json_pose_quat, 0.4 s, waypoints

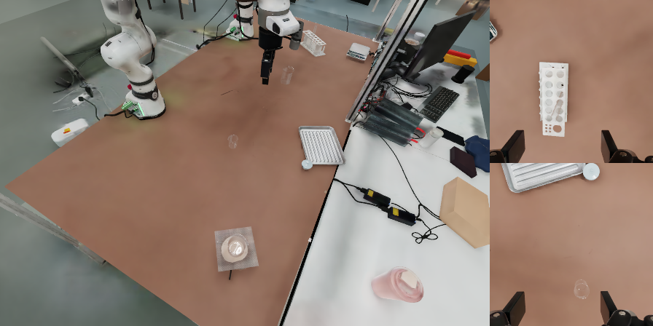R 605 -459 387, 6 2 -100, 28 -96 -1, 76. L 571 548 393, -9 13 -99, -54 -84 -6, 75. Camera 854 -1157 853, -23 55 -81, 88 47 7
{"right": {"position": [0.605, -0.459, 0.387], "rotation": [0.007, -0.990, -0.140, -0.032], "gripper": 0.076}, "left": {"position": [0.571, 0.548, 0.393], "rotation": [0.050, -0.957, 0.279, 0.060], "gripper": 0.075}}

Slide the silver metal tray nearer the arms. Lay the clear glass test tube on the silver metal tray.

{"right": {"position": [0.633, -0.419, 0.347], "rotation": [0.011, -0.986, -0.161, -0.049], "gripper": 0.068}, "left": {"position": [0.555, 0.566, 0.357], "rotation": [0.087, -0.903, 0.412, 0.087], "gripper": 0.067}}
